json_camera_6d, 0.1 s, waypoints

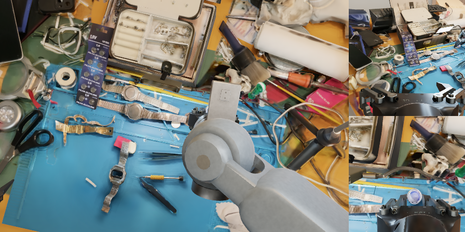R 80 -8 779, 7 -20 98, 99 16 -4, 31. L -322 81 644, 49 -52 70, 81 58 -13, 103. Camera 770, 0 -22 -98
{"right": {"position": [0.080, -0.008, 0.779], "rotation": [0.149, -0.968, -0.203, 0.986, 0.160, -0.036], "gripper": 0.031}, "left": {"position": [-0.322, 0.081, 0.644], "rotation": [0.336, -0.632, -0.699, 0.807, 0.576, -0.132], "gripper": 0.103}}

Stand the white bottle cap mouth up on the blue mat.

{"right": {"position": [0.080, -0.008, 0.779], "rotation": [0.152, -0.967, -0.204, 0.986, 0.162, -0.037], "gripper": 0.023}, "left": {"position": [-0.322, 0.081, 0.644], "rotation": [0.336, -0.632, -0.699, 0.807, 0.576, -0.132], "gripper": 0.103}}
